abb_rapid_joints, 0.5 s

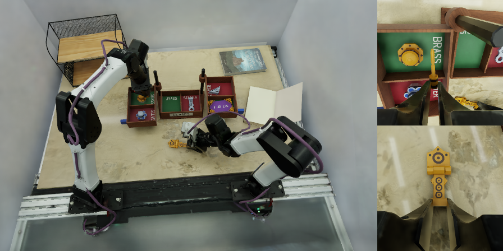R joints 38 85 19 28 -28 -26, 205 -57 26, 25 80 -55, 97 -25 7, 22. L joints -25 120 109 -60 -2 -27, 407 103 130, 31 -11 -95, 3 -99 13, 11. Camera -166 -35 902, 47 -3 -88, -8 -100 -1
T_ROB_R: MoveAbsJ [38.3,84.8,19.1,28.3,-28.3,-26.0], vmax, fine, tool0;
T_ROB_R: g_MoveTo 21.6;
T_ROB_L: MoveAbsJ [-25.0,119.7,109.0,-59.6,-2.2,-27.4], vmax, fine, tool0;
T_ROB_L: g_MoveTo 11.2;

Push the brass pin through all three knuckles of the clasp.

T_ROB_R: MoveAbsJ [37.0,88.0,20.4,28.4,-33.2,-24.8], vmax, fine, tool0;
T_ROB_R: g_MoveTo 0.0;
T_ROB_L: g_MoveTo 0.0;
